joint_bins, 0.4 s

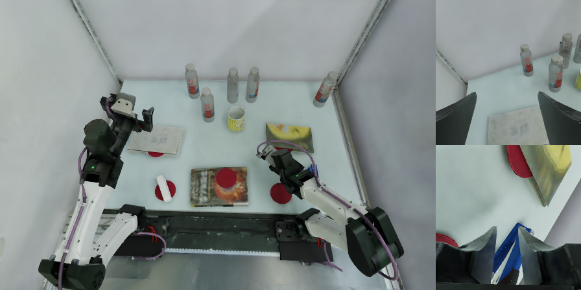R joints 28 60 23 -17 27 -31, 242 -282 62, 69 -15 -71, 52 -57 63, 32. L joints -7 44 49 -4 5 14, 307 270 363, 98 -19 4, -18 -96 -23, 87. Camera -175 -24 950, 50 5 -86, 4 -100 -3

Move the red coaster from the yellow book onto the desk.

128 128 128 128 128 127 90 128 128 128 128 128 128 255
